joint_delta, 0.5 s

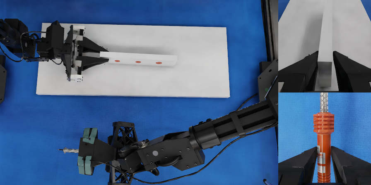R joints 23 31 -4 -13 38 35, -182 62 64, 0 45 -89, 100 -6 -3, 15. L joints 26 24 61 26 -81 -1, 87 84 65, 1 -99 -17, -100 -1 -1, 16. Camera -164 6 786, 20 -3 -98, 2 -100 3

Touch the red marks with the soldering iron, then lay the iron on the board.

R501464546389572785485 L503503505504506499484
